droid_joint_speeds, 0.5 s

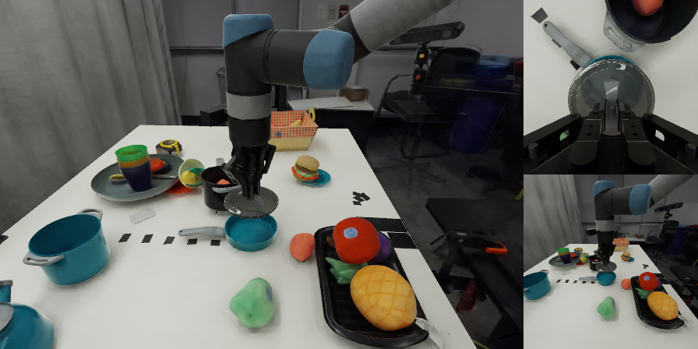R joints -206 -65 101 -126 -90 11, 594 -135 123, 0 0 -100, -60 -80 0, 12. Camera 547 338 427, 5 -87 -50, -100 -6 0

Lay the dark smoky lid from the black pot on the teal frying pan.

[0.00, 0.15, 0.06, -0.22, 0.00, 0.00, 1.00]
